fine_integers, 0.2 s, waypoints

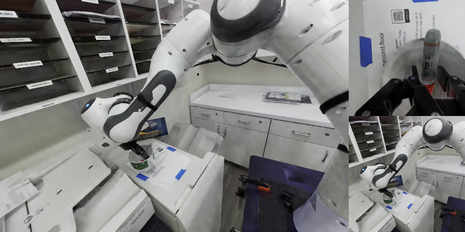R 638 3 67, -11 -36 -93, -97 25 2, 35. Camera 225 320 510, 48 -75 -45, -87 -48 -13
63752,285,6708,17248,-22180,3193,3478

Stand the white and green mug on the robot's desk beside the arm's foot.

63978,-243,7589,17017,-22163,3512,3480
